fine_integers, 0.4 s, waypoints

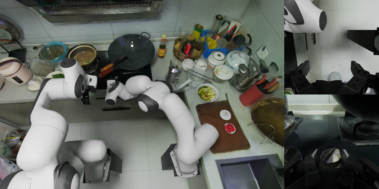R 658 192 28, 91 -1 -41, -1 -100 0, 49. L 330 297 311, 1 1 -100, -100 1 -1, 85. Camera -145 -7 1173, 48 -3 -88, -7 -100 -1
65790,19163,2846,26293,-151,17107,4866,33031,29661,31127,-21950,22281,77,8496

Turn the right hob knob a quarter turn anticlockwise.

66041,19268,2849,24565,-4120,15952,4895,33031,29662,31127,-21951,22280,77,8494
